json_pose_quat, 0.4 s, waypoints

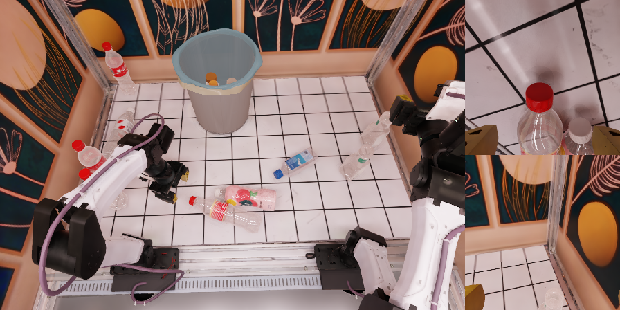R 281 -412 380, 94 -28 -18, -27 -96 7, 82. L 199 202 102, -6 -24 -97, 92 -38 4, 59. Camera -107 26 855, 49 1 -87, -2 -100 -2
{"right": {"position": [0.281, -0.412, 0.380], "rotation": [0.116, 0.762, -0.084, 0.631], "gripper": 0.082}, "left": {"position": [0.199, 0.202, 0.102], "rotation": [0.084, 0.825, 0.551, -0.094], "gripper": 0.059}}

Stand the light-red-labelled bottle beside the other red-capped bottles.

{"right": {"rotation": [0.115, 0.762, -0.081, 0.633]}, "left": {"position": [0.193, 0.193, 0.097], "rotation": [0.100, 0.825, 0.538, -0.142], "gripper": 0.058}}
